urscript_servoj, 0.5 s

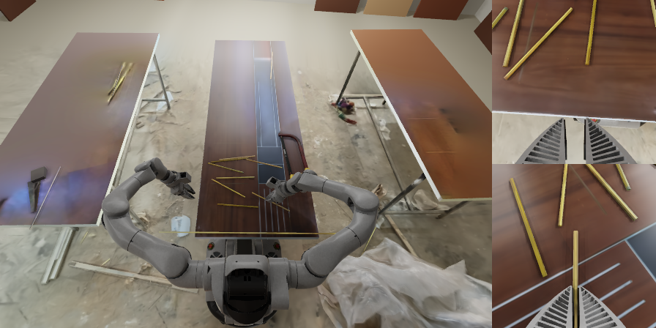R joints 17 -59 -122 -112 75 -41 13, 503 -130 49, 19 37 -91, 88 -47 0, 5. L joints -24 66 134 -84 -41 3 -59, 508 299 77, 3 -42 -91, -100 -8 1, 25. Camera -179 18 1380, 57 -1 -82, 0 -100 2
servoj([0.2942, -1.0377, -2.1310, -1.9501, 1.3037, -0.7181, 0.2214]) # right
rq_move(244) # right
servoj([-0.4124, 1.1484, 2.3403, -1.4633, -0.7151, 0.0506, -1.0348]) # left
rq_move(202) # left

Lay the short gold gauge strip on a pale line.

servoj([0.2192, -1.1934, -2.0116, -2.1020, 1.7560, -0.8080, -0.3345]) # right
rq_move(255) # right
rq_move(199) # left
